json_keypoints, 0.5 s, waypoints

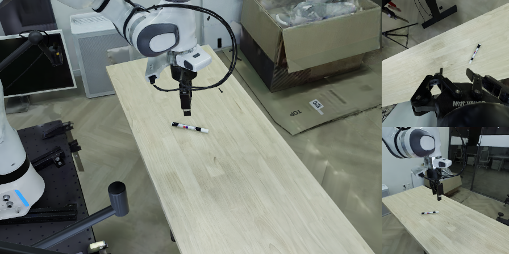R 533 -8 253, 4 -8 -100, 41 91 -6, 74. Camera 177 -853 1045, 29 66 -69, 92 -40 0
{"arm": {"points": [527.5, 2.4, 372.9, 513.7, -50.5, 256.2, 552.0, 35.3, 250.7]}}

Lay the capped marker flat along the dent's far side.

{"arm": {"points": [588.1, 95.9, 248.0, 563.8, 53.5, 129.0, 614.5, 131.0, 127.1]}}
